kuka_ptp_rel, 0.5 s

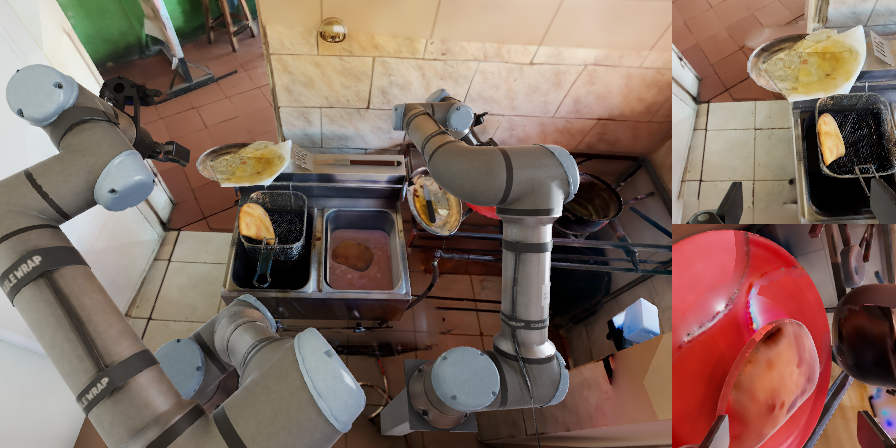R joints -84 -138 -64 -96 49 43, 696 -535 952, -30 -68 -67, -32 -59 74, 88. L joints -46 -53 -111 -85 70 42, 373 343 1291, 48 -1 -88, -3 -100 -1, 87. Camera -145 -25 1835, 56 0 -83, 2 -100 1

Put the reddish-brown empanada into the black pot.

R: PTP_REL {A1 -0.47, A2 -4.77, A3 4.77, A4 -3.10, A5 0.38, A6 4.70}
R: GRIP(66.2)
